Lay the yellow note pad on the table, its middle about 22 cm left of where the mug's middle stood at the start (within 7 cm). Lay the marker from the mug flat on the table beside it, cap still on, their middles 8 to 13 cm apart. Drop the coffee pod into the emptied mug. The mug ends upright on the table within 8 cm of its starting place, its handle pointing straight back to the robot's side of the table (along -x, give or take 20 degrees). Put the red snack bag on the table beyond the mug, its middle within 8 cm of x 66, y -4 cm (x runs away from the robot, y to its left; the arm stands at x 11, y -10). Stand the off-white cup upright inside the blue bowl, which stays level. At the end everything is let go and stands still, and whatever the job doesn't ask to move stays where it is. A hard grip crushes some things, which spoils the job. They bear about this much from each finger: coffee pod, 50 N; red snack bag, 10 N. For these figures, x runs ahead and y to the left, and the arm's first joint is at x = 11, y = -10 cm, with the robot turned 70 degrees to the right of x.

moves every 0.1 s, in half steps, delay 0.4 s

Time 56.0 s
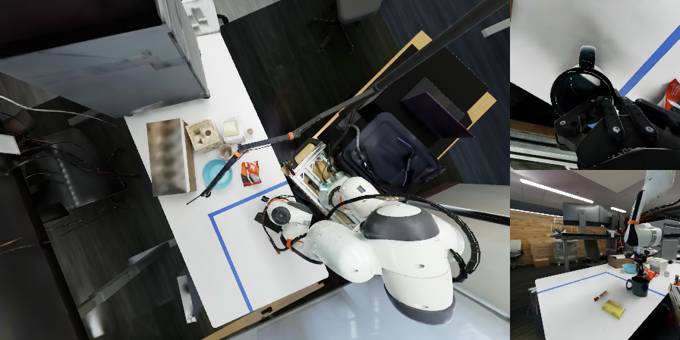C588 R523752211500600501414499552013e576589205

R504480484494504500490
R501482481494504500490
R501484479494504500490
R500484482494502500490
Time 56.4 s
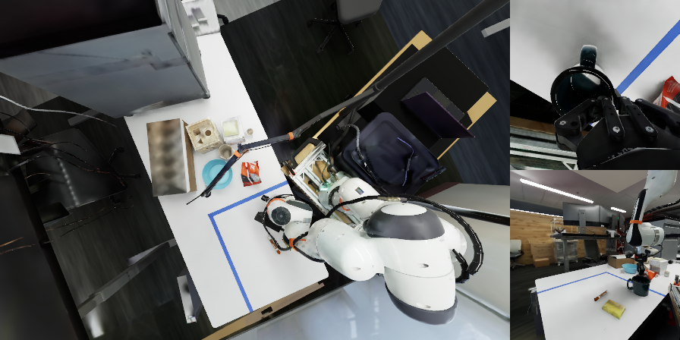C588 R523751213499600503414498550013e577588205

R500484482494502500490
R500486484493502498490
R503488487493502498490
R502492491
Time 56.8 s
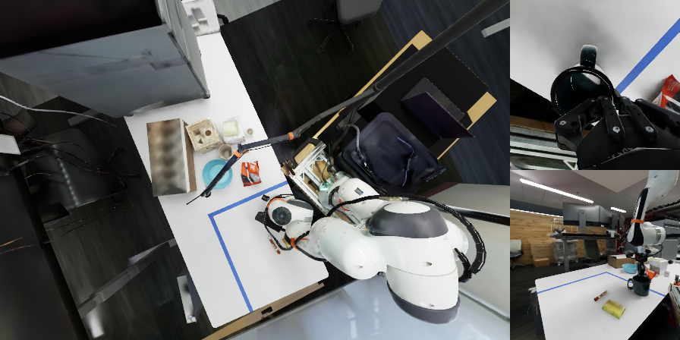C588 R524750213499600503414498551013e578588206

R501498498
hold
R499504502
R499504504
